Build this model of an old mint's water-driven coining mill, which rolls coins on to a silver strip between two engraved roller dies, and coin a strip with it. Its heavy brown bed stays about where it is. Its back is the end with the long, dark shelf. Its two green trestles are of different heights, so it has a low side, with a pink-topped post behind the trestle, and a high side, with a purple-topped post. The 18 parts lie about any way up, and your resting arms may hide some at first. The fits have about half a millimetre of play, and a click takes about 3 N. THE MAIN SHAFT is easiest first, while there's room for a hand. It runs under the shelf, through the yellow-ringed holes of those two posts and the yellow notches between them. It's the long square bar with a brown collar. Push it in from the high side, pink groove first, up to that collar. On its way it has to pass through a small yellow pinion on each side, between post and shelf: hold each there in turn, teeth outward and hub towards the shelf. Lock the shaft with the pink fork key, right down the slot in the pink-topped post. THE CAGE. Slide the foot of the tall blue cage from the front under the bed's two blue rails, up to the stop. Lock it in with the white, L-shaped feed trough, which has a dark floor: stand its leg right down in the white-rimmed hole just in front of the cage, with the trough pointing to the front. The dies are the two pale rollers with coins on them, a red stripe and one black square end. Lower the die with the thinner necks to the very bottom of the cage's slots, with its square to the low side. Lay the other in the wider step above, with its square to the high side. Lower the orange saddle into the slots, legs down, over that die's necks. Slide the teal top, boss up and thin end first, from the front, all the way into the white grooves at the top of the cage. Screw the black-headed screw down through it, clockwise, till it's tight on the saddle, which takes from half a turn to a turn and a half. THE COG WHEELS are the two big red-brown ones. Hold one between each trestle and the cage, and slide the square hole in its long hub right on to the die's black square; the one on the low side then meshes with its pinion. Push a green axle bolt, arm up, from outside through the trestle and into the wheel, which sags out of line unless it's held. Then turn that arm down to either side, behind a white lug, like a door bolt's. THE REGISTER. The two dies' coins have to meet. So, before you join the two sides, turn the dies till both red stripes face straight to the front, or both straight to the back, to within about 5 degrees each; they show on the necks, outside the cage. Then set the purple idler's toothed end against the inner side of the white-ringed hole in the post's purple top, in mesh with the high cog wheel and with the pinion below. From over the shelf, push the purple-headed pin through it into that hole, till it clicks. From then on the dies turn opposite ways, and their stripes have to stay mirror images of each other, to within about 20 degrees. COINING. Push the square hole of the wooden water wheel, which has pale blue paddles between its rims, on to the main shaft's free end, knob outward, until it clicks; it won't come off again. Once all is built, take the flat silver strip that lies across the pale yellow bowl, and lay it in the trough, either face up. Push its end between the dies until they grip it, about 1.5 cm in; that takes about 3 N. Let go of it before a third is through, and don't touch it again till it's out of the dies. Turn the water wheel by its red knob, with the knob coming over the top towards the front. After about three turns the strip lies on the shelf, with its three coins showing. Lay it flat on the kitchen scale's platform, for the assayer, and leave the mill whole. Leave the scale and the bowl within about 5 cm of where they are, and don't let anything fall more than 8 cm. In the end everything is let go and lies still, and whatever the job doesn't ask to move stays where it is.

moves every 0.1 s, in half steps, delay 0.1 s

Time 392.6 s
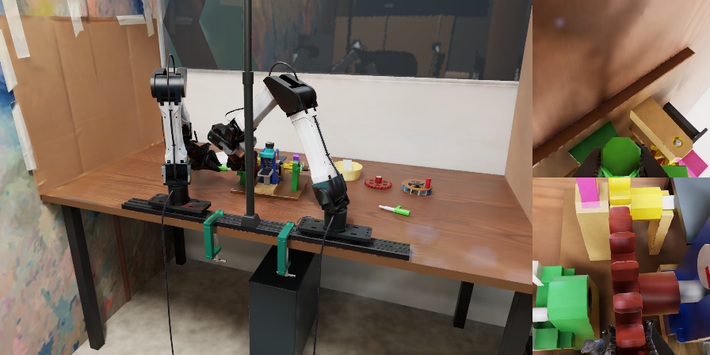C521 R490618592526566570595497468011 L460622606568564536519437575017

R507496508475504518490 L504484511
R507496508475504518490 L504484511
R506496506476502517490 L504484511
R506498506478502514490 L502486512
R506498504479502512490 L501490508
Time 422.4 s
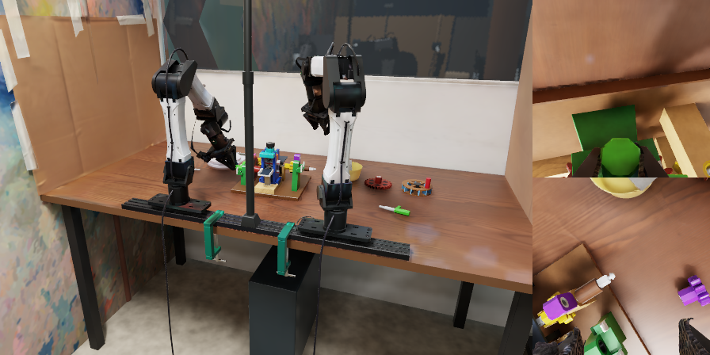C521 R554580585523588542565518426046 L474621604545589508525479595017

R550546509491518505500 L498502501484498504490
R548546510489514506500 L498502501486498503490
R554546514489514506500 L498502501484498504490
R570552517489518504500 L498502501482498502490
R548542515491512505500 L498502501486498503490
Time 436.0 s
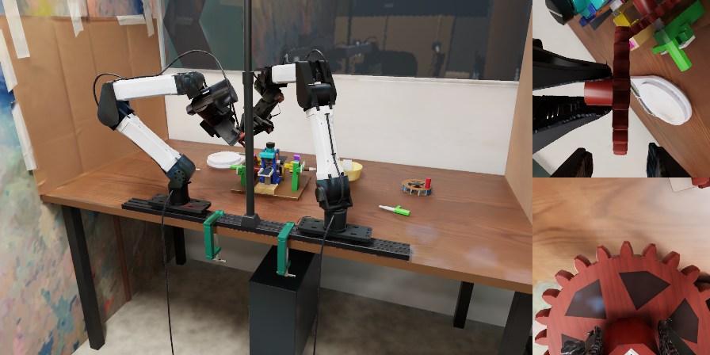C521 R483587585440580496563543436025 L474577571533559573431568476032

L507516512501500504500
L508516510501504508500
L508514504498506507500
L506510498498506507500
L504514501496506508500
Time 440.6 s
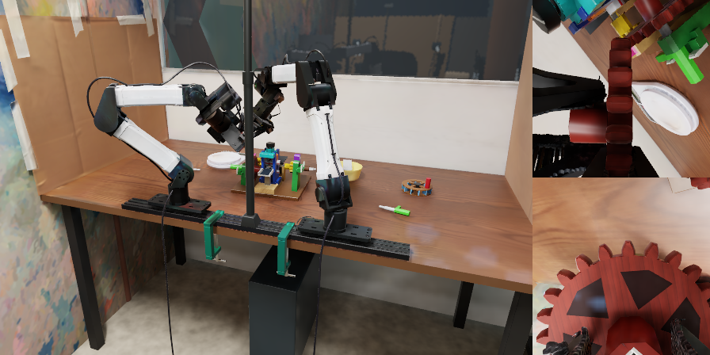C521 R483587585441580496563543436037 L478584579533559574430567477010

hold
R510488505
R520476508501502502500
R529464511
R531452516505500502500
R538440516508500504500
R537436514508498505500
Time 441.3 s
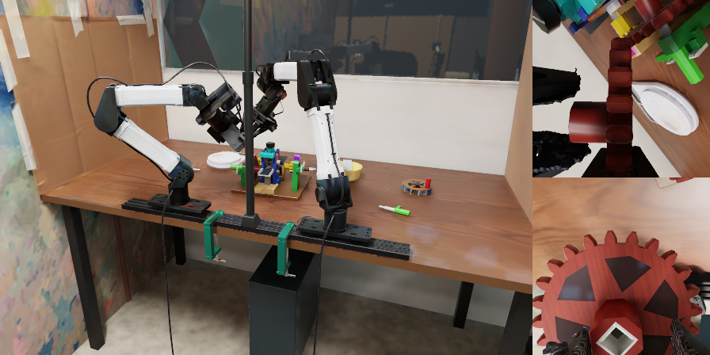C521 R486584584442581494563540434037 L478584579532559574430567477010

R526454512508498505500
R514468514508498505500
R508480510506498504500
R506482511505498502500
R506484511
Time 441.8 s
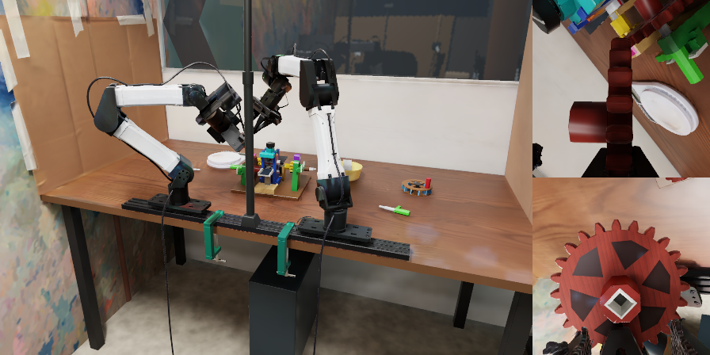C521 R489579584441581495563541434037 L478584579532560574430567477010

R506486511
R505494509
R504498505
hold
R499504503
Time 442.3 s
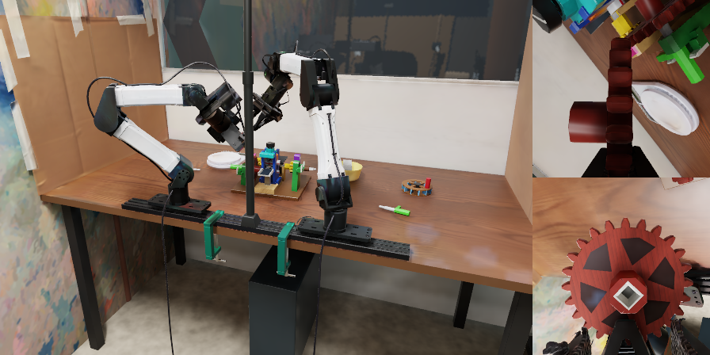C521 R490576585440580496563544436037 L478584579533559574430567477010

R499506503
R501508502
R501508502
R501508502
R501508502
R500508500
R500504500
hold
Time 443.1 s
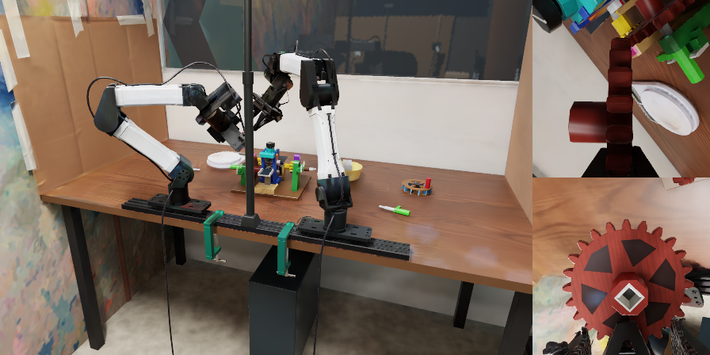C521 R490576585440580496563544436037 L478584579533559574430567477010

hold
R534512488497506497500
R568522476496512495500
R608530459493520492500 L516478496492486484491
R628518447497524491500 L531454493484474468491
R636512442500528489500 L552434492473456444491
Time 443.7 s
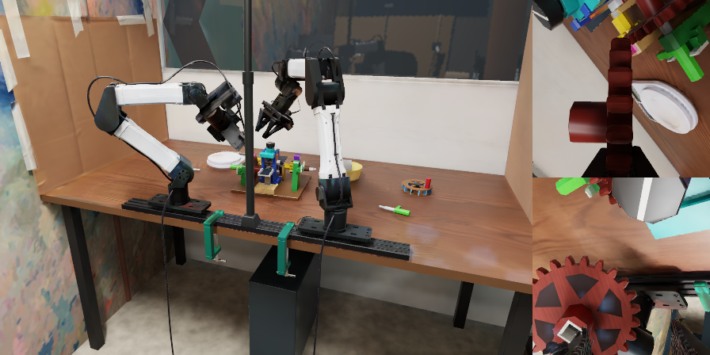C521 R502583582443582494558536427037 L479581579532560573431568474010

R636520442500530487500 L560432489465440427491
R637530444497534486500 L564444488461430416491
R639536443493536486500 L564456488459424411491
R639538443491540486500 L562476488458420409491
R638538440491542486500 L562488488458418409491
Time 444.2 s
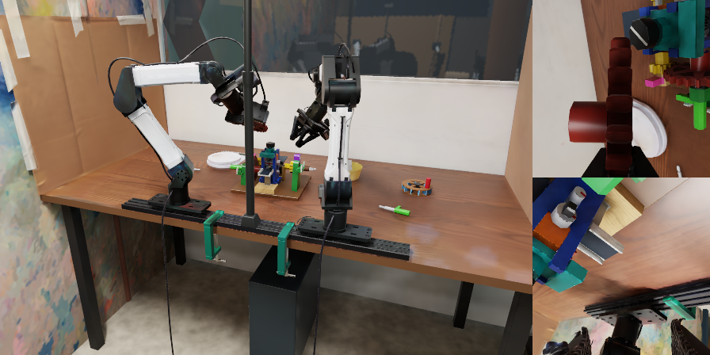C521 R531588572446584504538529412037 L492569576532562572476579443010

R636540436489546487500 L562502490458418409491
R636540434488548490500 L562514490458416409491
R634540435484550491500 L564526490459416411491
R631542433483550493500 L566530489461416410491
R631542433482550496505 L567534491464414411491
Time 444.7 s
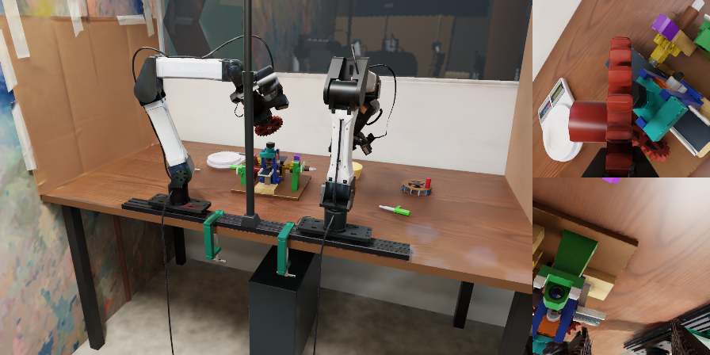C521 R562596562453587517502520402037 L505571574529564571544557431010

R629546432480550499505 L566540493465414410491
R626552431478546504500 L563554503472418417491
R624552432479542506500 L557566509475422424491
R628548437481536505500 L538572518483438447491
R633540444484532504500 L525572523489454464491
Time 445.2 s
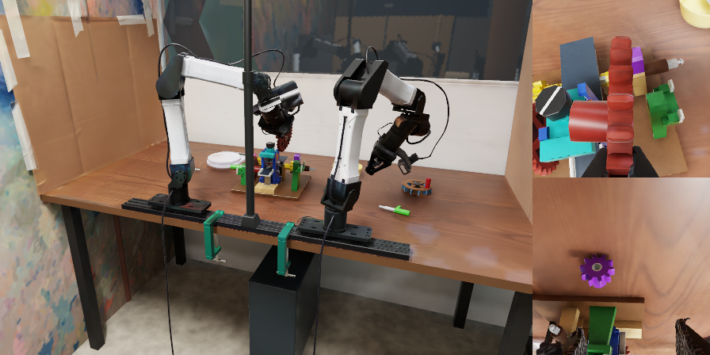C521 R590605549457587524463507407042 L519581573526564572589512457010

R633542445486526503500 L507550521494470479491
R631546444485524505500 L490538519500480494491
R618558449485516505500 L483530512501488502491
R606566453487510505500 L485528512501492504491
R560568472489500504500 L485528512502492506491
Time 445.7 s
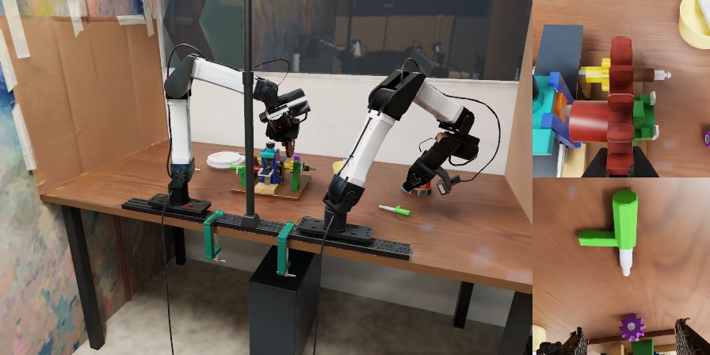C521 R618615539456586528443498418042 L523585574526564573595497469010

R525568487490494502500 L485528512502494506491
R505542496493492498500 L486522509502494506491
R499520498495494498500 L493514505
R495508498495494498500 L497506503
R495508498495494498500 L496504501
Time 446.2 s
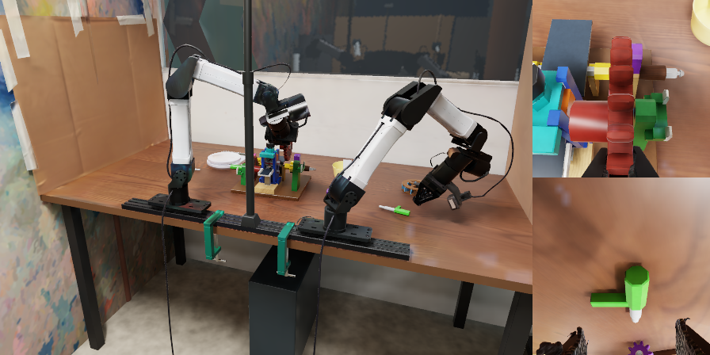C521 R625624537455585526442495418042 L522588575522564574596499472010

R494508496496494499500 L498502501
R494508496496494499500
R493506498496496499500
R493506498
R493504498
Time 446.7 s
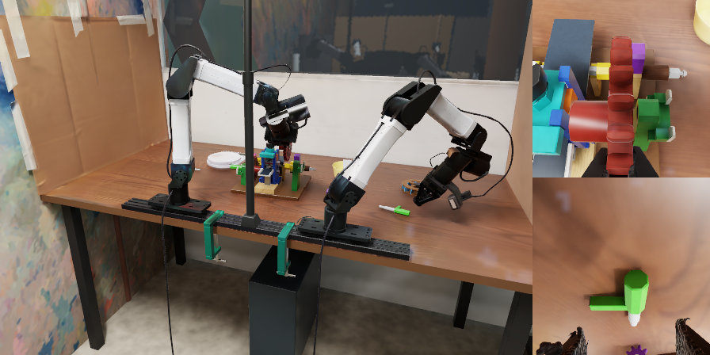C521 R625625536455586524444494417042 L521589575522564574596500472010

R495502498
hold
hold
hold
hold
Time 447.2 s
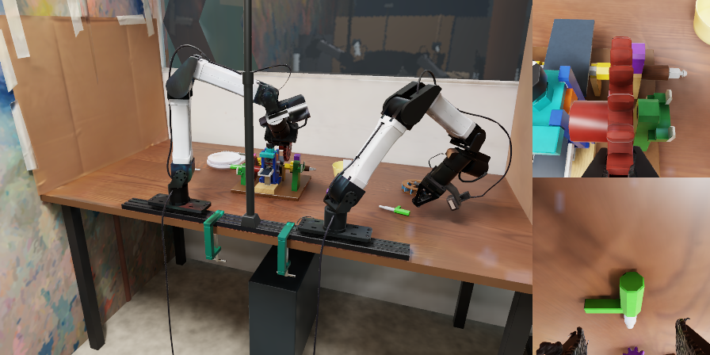C521 R624625536455586523445493417042 L521589575522564574596500472010

hold
R487516505498500501500
R476530509497500503500
R469530509496502506500
R477526508497504503500
R483522506
R488518507
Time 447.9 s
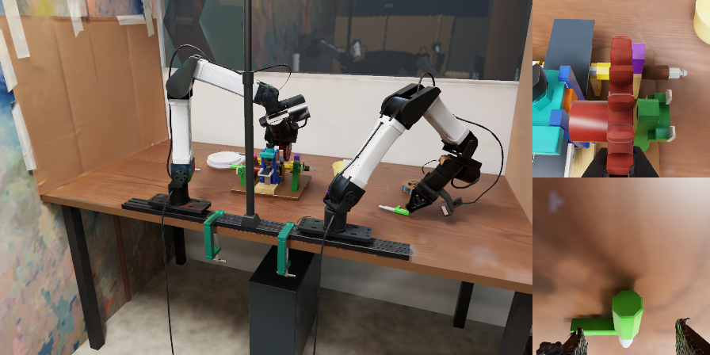C521 R620632537453586522446491416042 L521589575522564574596500472010

R488514507
R492512507
R494508506
R496508506
R496510508
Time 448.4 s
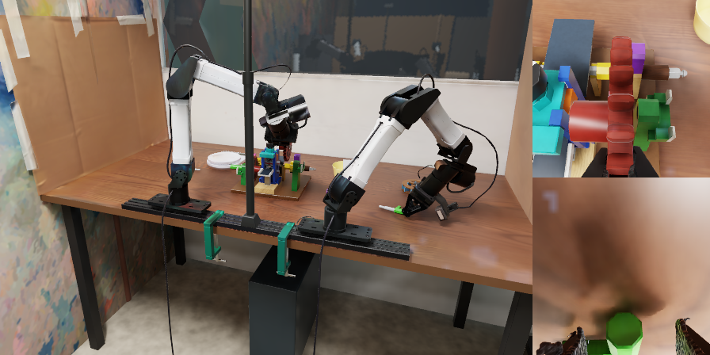C521 R617635538454586521445491417042 L521589575522564574596500472010

R495512508
R496508506
R495504504
R497502503
R499502503
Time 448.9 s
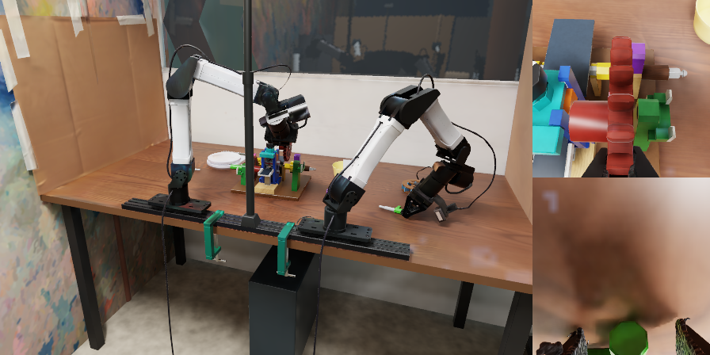C521 R617636538454586521445491417042 L521589575522564574596500472010

R499502503
R499502503
R499502503
hold
hold
hold
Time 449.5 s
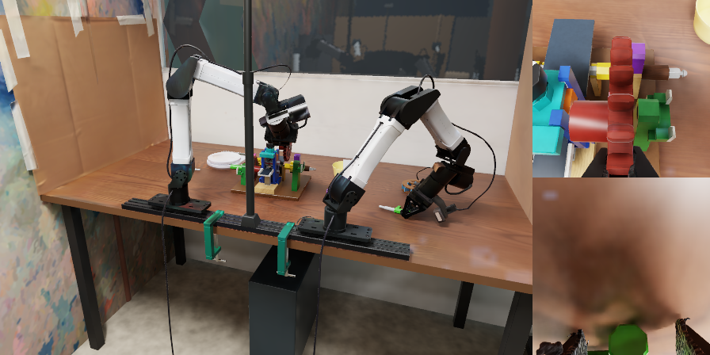C521 R617637539454586521445490417042 L521589575522564574596500472010

hold
hold
R501500502500500500472
R500500500499500498472
R500500500499500498486
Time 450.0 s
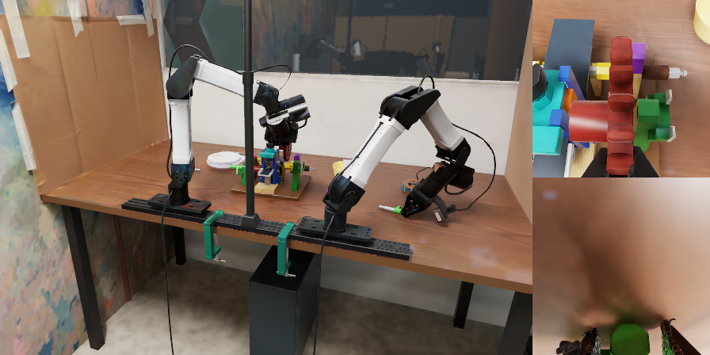C521 R617637539453586522444491418023 L521589575522564574596500472010

hold
hold
hold
R500498500500500500482
hold
hold
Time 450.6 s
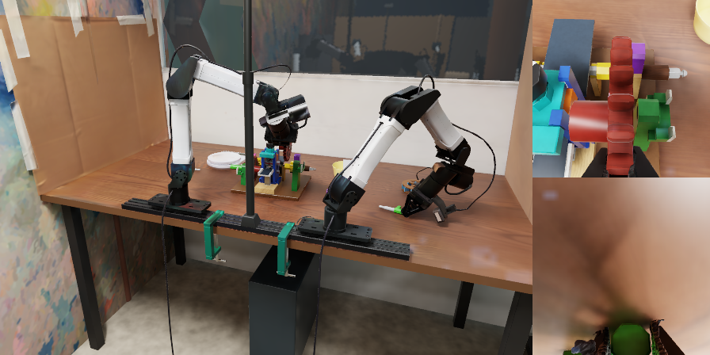C521 R617637539453586522444490418017 L521589575522564574596500472010

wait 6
R500472500 L499506504
R500444500 L498514507501502502491
R495418508504500492490 L499520509
R499400522510500480490 L495528508500502506491
R500410523511500479490 L496524506500502506491
R473430531514502480490 L498528505499502504491
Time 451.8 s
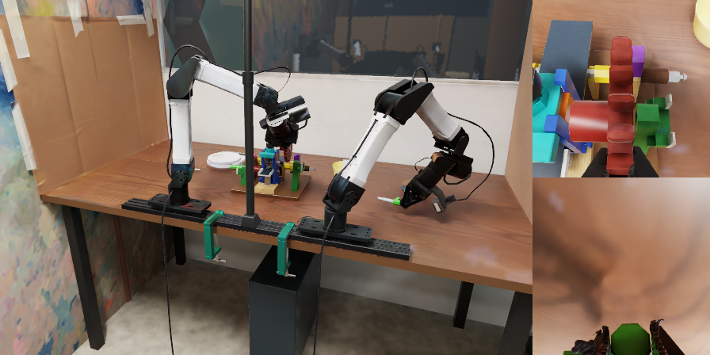C521 R615627540456587522444493417017 L522590577522563575596499473010

R448452538518502479490 L498530505
R452464537517504483490 L495526504498502505491
R449464542524504483490 L497528503498502507491
R447472549529502479490 L499528504
R447476541522502486490 L497528503
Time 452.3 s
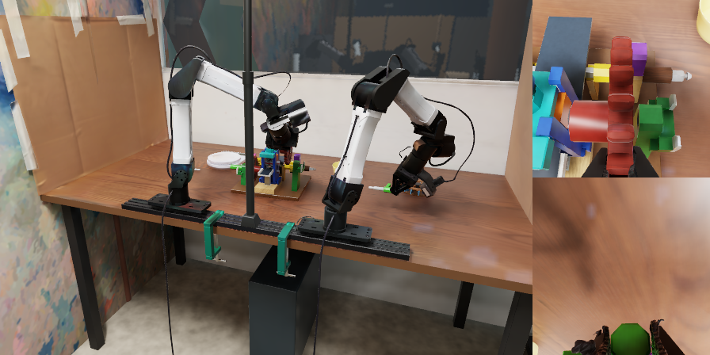C521 R607621547471590531446512417017 L522593578522563575596499473010

R442472544528500488490 L497530503
R441474549531498487490 L499530504
R445478537526498490490 L499526503
R442474540530496494490 L497528503
R440476547533494490490 L499530504
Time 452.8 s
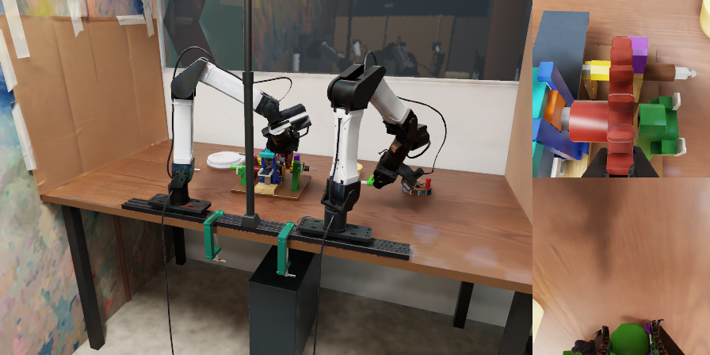C521 R597618556482587546452533419017 L523597579522563575596499473010

R446480539526494495490 L499528503
R441478538529492498490 L501526502499504503491
R439478543535490496490 L504522501
R448480532528490501490 L501518502
R441478532527488503490 L497518499
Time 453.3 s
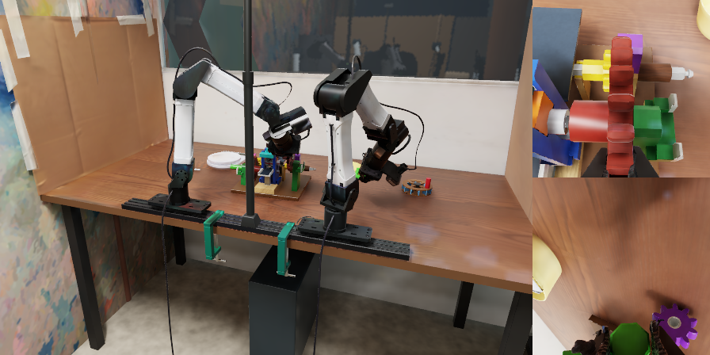C521 R586616565486577562462554425017 L525600580523562575596498472010

R438480541532484501490 L495514498
R444482533527486503490 L495512498
R436484528522482507490 L495512498
R434484530519480506490 L495512498
R434482530518478504490 L497510499
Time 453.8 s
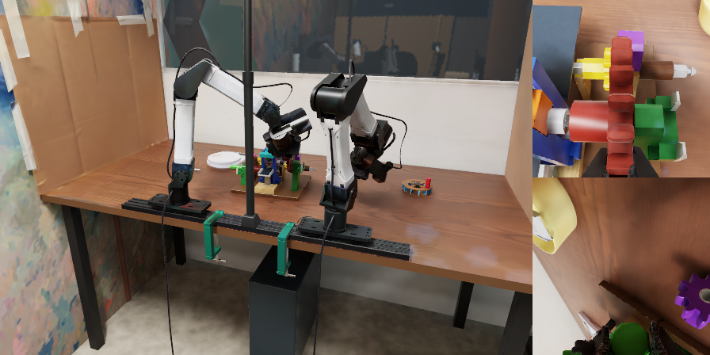C521 R575614572481566573471567432017 L524601580523563575596499472010

R442486521515480505490 L500504500
R450488516510482505490
R453490513506484504490
R465490510505488502490
R473492508503490503490
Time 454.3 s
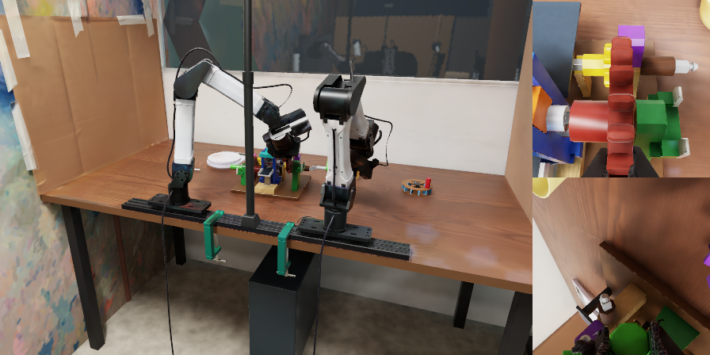C521 R565613577471560574479572434017 L524602580523563574596499471010

R478494504503494503490
R478496504503494501490
R480496503503494501490
R483494506
R486492507
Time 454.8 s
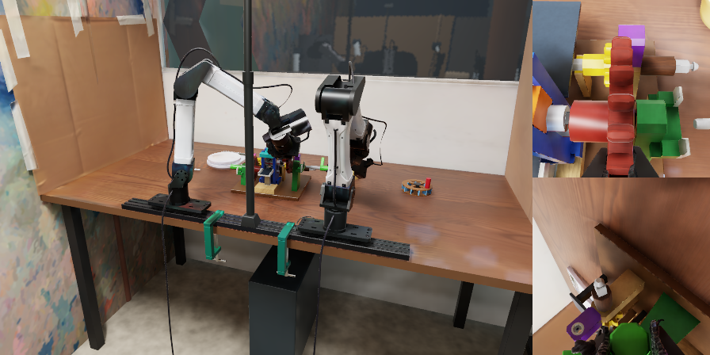C521 R560613578467559573481572433017 L524602580523563574596500471010

R488494507
R496496506
R501496504
R505496502
R503496501
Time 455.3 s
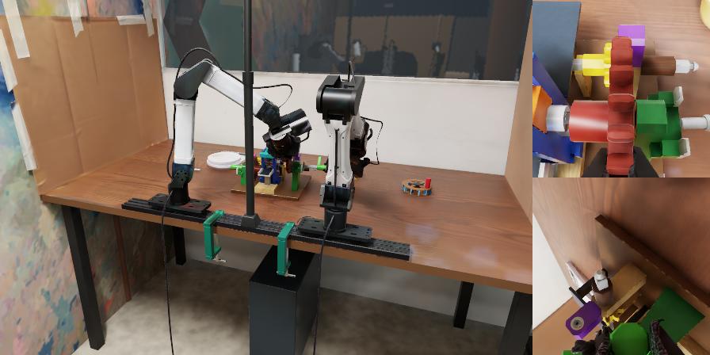C521 R558612578466559573481572433017 L524602580523563574596500471010

R503496501
R503496501
R503496501
R503496501
R501496502
hold
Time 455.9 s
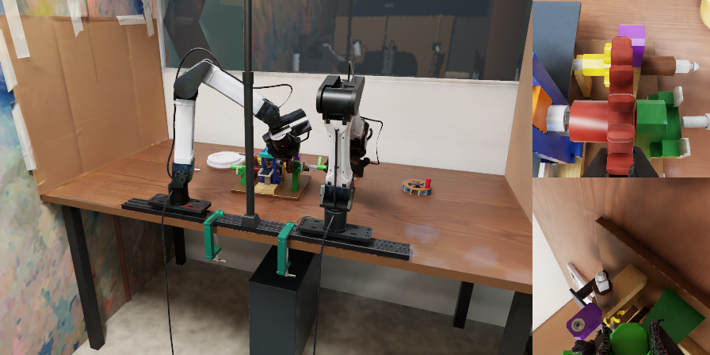C521 R558612579467559574481572434017 L524602580523563574596500471010

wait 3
R496500499499502503490 L501508502
R490504497 L499514504
R489504498499502504490 L498520505
R490504497498502507490 L498520505
R494502500498502507490 L499518504
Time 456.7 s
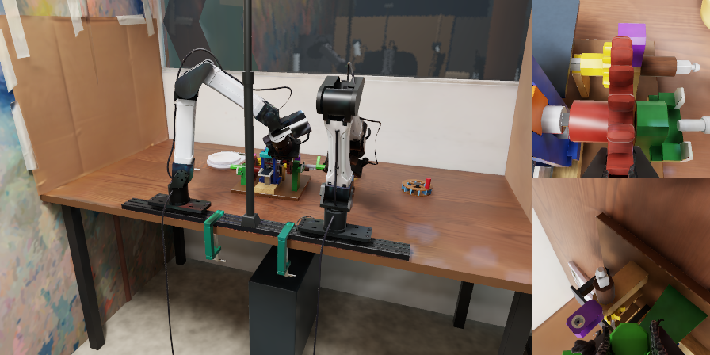C521 R557612579466558574481573434017 L524603581523563574596498472010

R495498504500504506490 L499520504
R495498504 L499516504
L501512504
L505510502
L504506501
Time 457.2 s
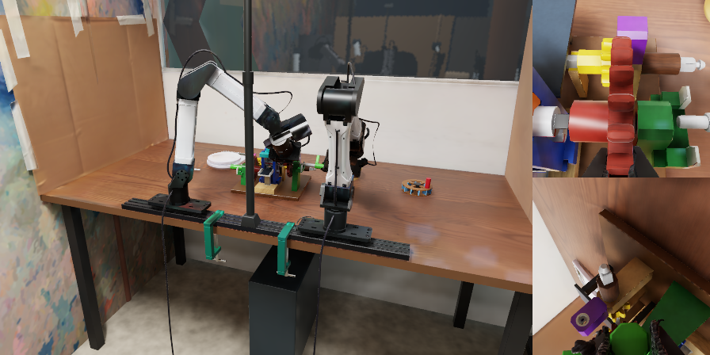C521 R556612579466557575478573435017 L525606582523563574596499472010

L504504499
L504498499
L504496499
L504498499
L504496499
L504498499
L504496499
L504496499
L504496499
L502496499
L502496499
L502496499
L503498497503502497491
L502500493506504498491
L497504492506502500491
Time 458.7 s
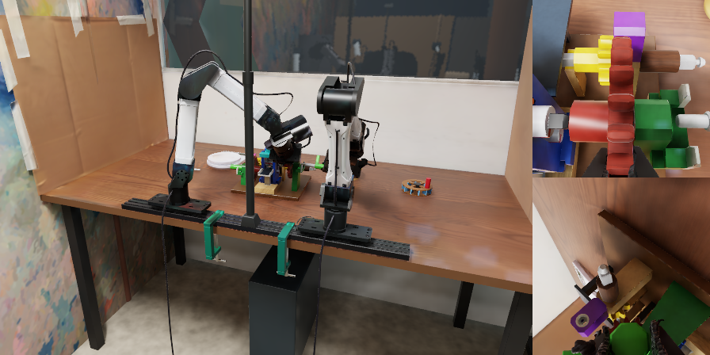C521 R556612579466557575477572435017 L525607582523563574596499471010

L494506494506502500491
L494504494508502499491
L491506493509502501491
L491502493509502501491
L494500494509500501491
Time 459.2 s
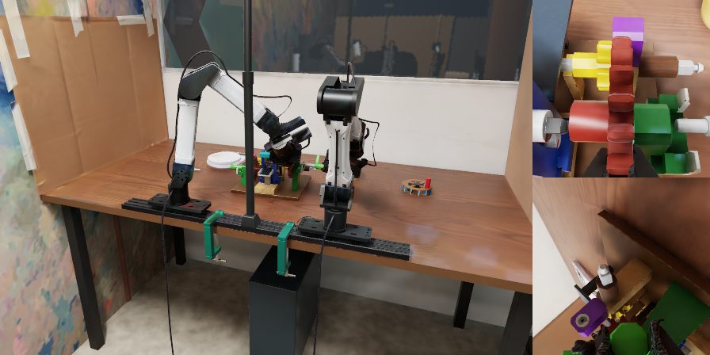C521 R556612579466557575477572435017 L526607582524560576596498471010

L494500494506500500491
L494500494506500500491
L492502495
L494504494
L494502494
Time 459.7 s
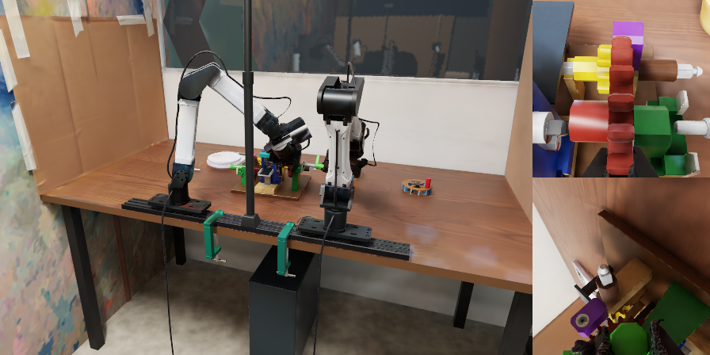C521 R556612579466557575477572435017 L526607582525558578596498471010

L494502496
L495500498
L496498499
L496498501
hold
